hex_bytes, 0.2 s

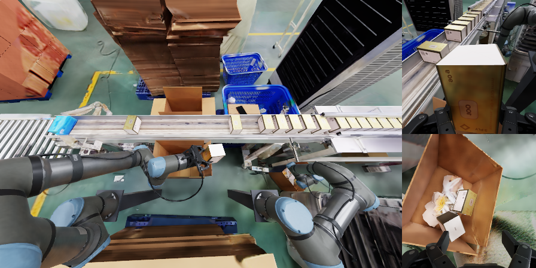R 1084 1280 40, 42 91 -4, 74 -37 -56, 87. L 42 643 145, 76 58 28, 34 0 -94, 66. Camera 779, -1 92 40, 100 1 0

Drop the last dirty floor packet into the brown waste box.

80080080080080080000B7F980C80D7F87F1813B1C
